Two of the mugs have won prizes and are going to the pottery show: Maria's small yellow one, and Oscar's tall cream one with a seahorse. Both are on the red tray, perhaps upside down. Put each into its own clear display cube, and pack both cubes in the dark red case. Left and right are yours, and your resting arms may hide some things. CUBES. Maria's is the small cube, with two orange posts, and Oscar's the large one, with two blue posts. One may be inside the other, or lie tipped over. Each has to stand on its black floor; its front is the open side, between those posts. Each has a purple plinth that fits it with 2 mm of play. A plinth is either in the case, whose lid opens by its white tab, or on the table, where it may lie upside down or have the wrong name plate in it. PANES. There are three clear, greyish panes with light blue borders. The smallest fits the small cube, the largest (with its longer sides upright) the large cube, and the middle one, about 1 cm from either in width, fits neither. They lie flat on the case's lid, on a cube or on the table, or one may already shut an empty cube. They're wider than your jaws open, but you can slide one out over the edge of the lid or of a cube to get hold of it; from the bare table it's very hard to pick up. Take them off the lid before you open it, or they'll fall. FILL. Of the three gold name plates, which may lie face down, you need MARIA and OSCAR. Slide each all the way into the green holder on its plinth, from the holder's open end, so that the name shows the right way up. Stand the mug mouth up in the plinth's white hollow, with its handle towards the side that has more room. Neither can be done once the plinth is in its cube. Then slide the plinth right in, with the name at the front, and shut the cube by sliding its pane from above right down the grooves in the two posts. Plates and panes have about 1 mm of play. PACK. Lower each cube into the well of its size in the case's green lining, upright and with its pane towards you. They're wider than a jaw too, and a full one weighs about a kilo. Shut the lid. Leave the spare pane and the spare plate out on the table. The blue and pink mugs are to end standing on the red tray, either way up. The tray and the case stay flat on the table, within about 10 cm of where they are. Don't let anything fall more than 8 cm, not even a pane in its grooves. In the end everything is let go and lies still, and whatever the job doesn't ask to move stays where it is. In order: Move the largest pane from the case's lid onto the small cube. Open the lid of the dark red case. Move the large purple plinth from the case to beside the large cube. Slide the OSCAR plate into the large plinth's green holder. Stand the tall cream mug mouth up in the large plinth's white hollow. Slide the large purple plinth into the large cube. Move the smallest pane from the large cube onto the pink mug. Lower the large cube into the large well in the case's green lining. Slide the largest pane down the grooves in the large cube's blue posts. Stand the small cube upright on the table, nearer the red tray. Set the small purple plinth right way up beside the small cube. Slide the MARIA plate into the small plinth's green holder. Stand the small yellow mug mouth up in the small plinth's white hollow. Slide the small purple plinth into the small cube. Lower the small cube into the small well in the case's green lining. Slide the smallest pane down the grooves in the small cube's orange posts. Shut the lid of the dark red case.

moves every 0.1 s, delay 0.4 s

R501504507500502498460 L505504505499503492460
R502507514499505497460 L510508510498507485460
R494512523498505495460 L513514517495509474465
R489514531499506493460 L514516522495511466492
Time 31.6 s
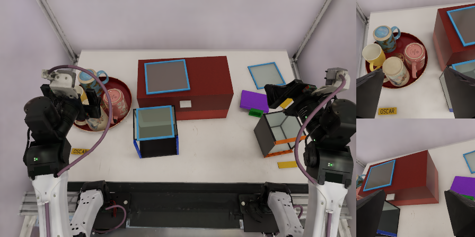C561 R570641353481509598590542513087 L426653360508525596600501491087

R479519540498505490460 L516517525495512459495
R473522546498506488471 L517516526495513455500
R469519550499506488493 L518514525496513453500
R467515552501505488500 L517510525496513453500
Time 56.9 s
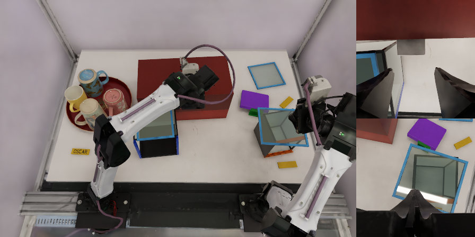C561 R586669347479558579597501525000 L505695378496582558600500506060

L500497498
L500498498
L500497499
L500498499
L500498499
L500497499
L500497499
L500497499
L501497499
L501497500
L503502503500500498500
L505507507501500497500
L505512510501500497500
L505517513501500497500
L504514510
L504513510
L505512509500501497500
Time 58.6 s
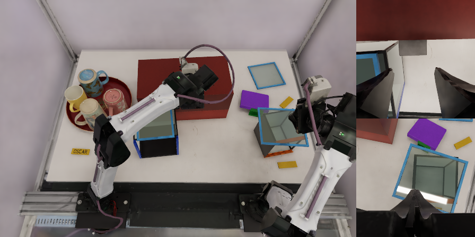C561 R586669347479558579597501525000 L505696378496582557600501506060

L505514509
L504511507
L504512506
L503513505499501499500
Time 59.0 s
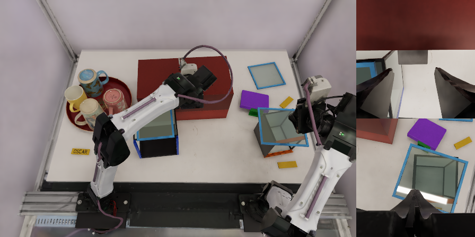C561 R586669347479558579597501525000 L505699381496581558600500507060

L502514505
L501514506499501500500
L501514505
L502512504
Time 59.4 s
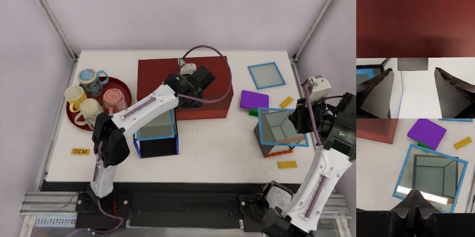C561 R586669347479558579597501525000 L504701382496581558600499507060

L503510503
L503509502
L503509502
L503509502
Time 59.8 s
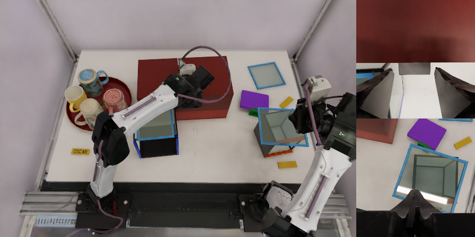C561 R586669347479558579597501525000 L504702383496581558600500508060

L503508502
L502506501
L502505501
L501505500
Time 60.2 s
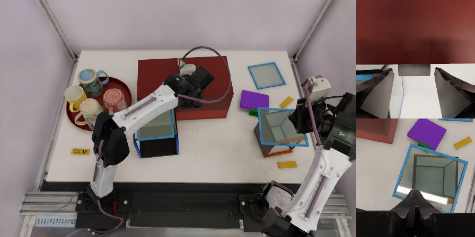C561 R586669347479558579597501525000 L504703383496581558600500507060

L500504500
L500504500
L500504500
L500503500
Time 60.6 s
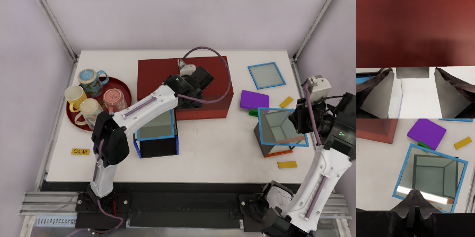C561 R586669347479558579597501525000 L504704384497581558600498507060

L500503500
hold
hold
hold
L499499500500500500460
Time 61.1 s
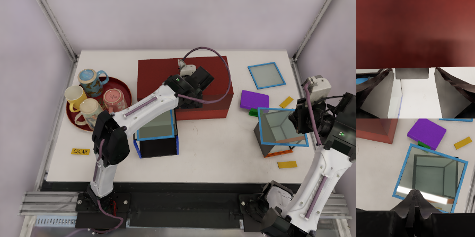C561 R586669347479558579597501525000 L505704384497582558600499506060

L499499500500500500460
L500499500500500500460
L502498500500500499460
L502498500500500499460
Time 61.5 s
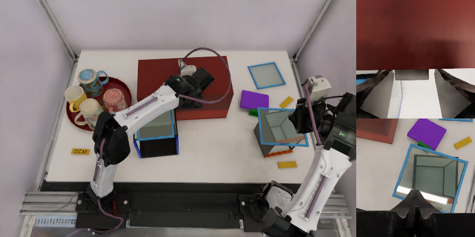C561 R586669347479558579597501525000 L505705384497582557600499506055

L502498500500500499460
L502498500
L502498500
L502498500
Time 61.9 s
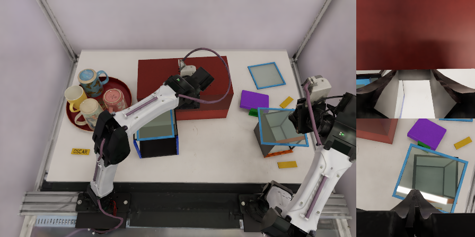C561 R586669347479558579597501525000 L504705384496582557600501506044

L502498500
L502498500
L502498500
L502498500
L502498500
L502498500
L502498500
L502499500
L502499500
L502499500
L502499500
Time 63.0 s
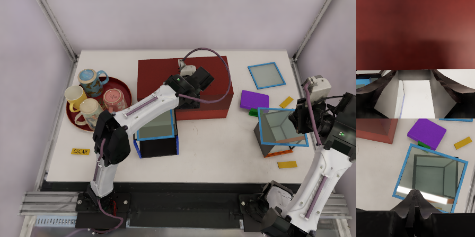C561 R586669347479558579597501525000 L504705384496582557600501506044

L502499500
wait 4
L500483504506499498490
L500467508511498497490
L500458511514499497490
L499449515517498497490
L498439521521498497490
L496432526525498498490
L495428531527497498490
L493425536529496497490
L494431532527496497490
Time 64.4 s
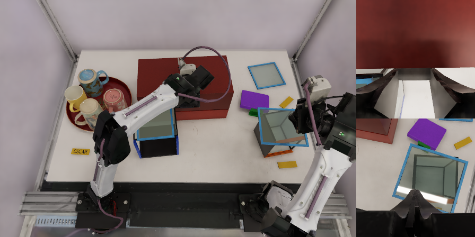C561 R586669347479558579597501525000 L504703385496581559600500507044

L495437536527497497490
L497440540527497498490
L497435547530497498490
L499438543529497498490
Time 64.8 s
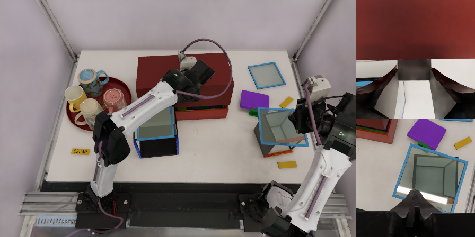C561 R586669347479558579597501525000 L504695389495575566600500507044

L499440545529497498490
L499442547529497498490
L500440552531497497490
L500437561534497497490
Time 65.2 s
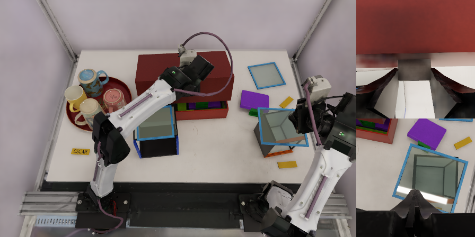C561 R586669347479558579597501525000 L503688393496569572600500506044

L501447550528497497490
L501449551528497497490
L501457553527498498490
L500460560529498498490
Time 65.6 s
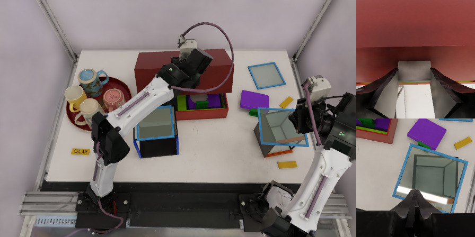C561 R586669347479558579597501525000 L503680402495557582600499507044

L500466551525498497490
L502471551525499497490
L504476550524501498490
L505479544522501497490
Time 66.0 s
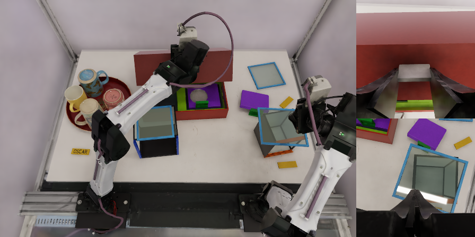C561 R586669347479558579597501525000 L502672414494541591600499506044

L504481546522501497490
L503483547522501497490
L504484540520501497490
L504489539516502498490
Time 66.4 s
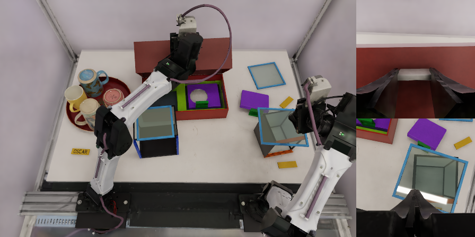C561 R586669347479558579597501525000 L502667427494525597600499506044

L504494533511503499490
L505497531508504499490
L505499526506505499490
L505501521505506500490
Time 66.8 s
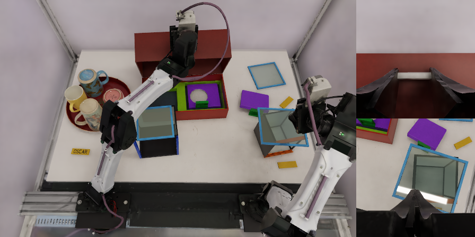C561 R586669347479558579597501525000 L501665439493510599600498507044

L504501518504506499490
L504502516504506499490
L503503516503506500490
L503504515503506500490
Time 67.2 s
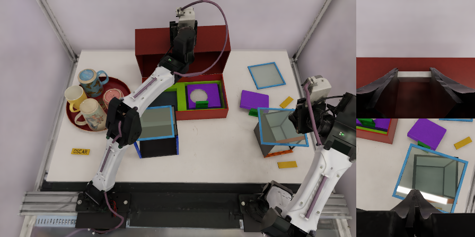C561 R586669347479558579597501525000 L501666447492505600600498508044

L502505516503506500490
L502506516502506500490
L502505514502506500490
L502505512502506500490
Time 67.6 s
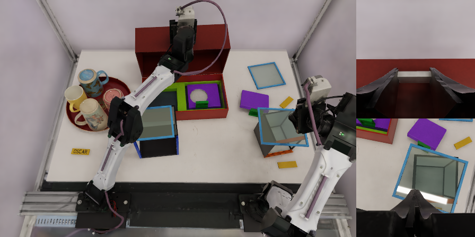C561 R586669347479558579597501525000 L501666450493503600600498507044

L502504509501506500490
L502505508501505500490
L502504508501505500490
L502504508501505500490
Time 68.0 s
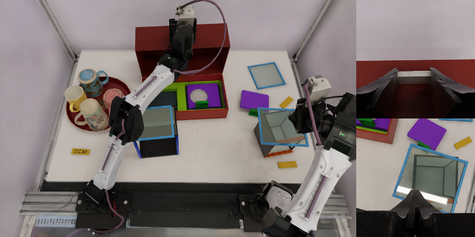C561 R586669347479558579597501525000 L500667452494502600600498506044

L503504507501505500490
L503504506501504500490
L502503503
L502503501
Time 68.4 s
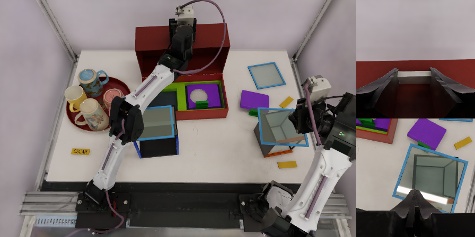C561 R586669347479558579597501525000 L500667452495502600600498505044

L502503500
L502502499
L502502499
L502502498
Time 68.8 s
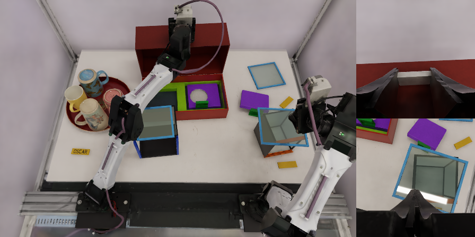C561 R586669347479558579597501525000 L500667454498501600600498502044

L502502498
L501502498
L501502498
L501502499
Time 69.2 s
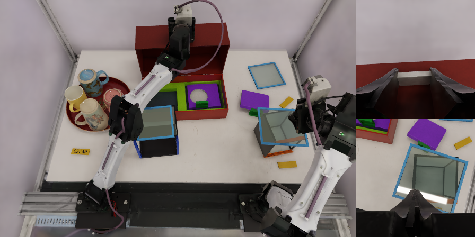C561 R586669347479558579597501525000 L501667454499501600600498501044

L501502498
L501502498
L501502498
L501502499
L500502499
L499502499
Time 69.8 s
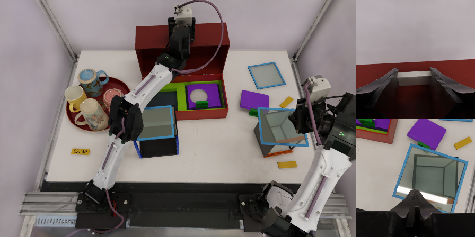C561 R586669347479558579597501525000 L500667455499500600600498501044

L499502499
L498502500499499500527
L499502500499499500527
L498502500499499500525
L496501499
L494501500499497501500
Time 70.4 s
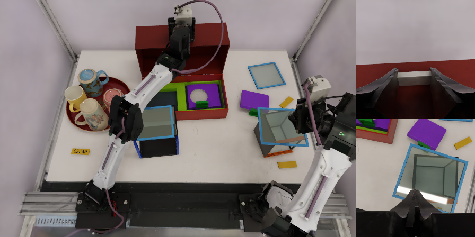C561 R586669347479558579597501525000 L500667455499500600600498501044

L495501500499497501500
L494501500499497501500
L496499499
L497498500
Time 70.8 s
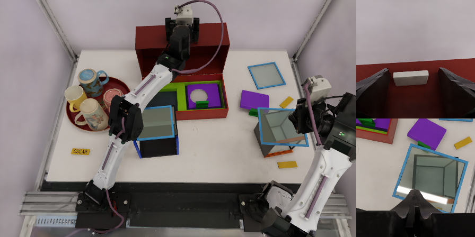C561 R586669347479558579597501525000 L502668455501501600600497499070

L497497500
L498497500
L499496500
L500496500
